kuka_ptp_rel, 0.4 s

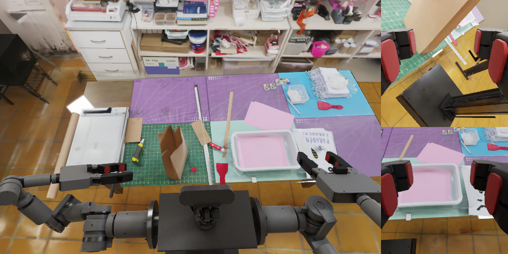R joints 158 81 52 116 -20 73 -29, 262 -522 406, 77 -4 -64, -4 -100 1, 106. L joints -94 -38 30 -107 -133 122 -10, 262 371 301, 22 -86 -45, -64 -48 60, 106. Camera -90 37 1325, 50 1 -86, -3 -100 -2

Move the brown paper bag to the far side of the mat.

L: PTP_REL {A1 4.46, A2 19.67, A3 -13.37, A4 -2.58, A5 -12.08, A6 -6.63, A7 -29.79}
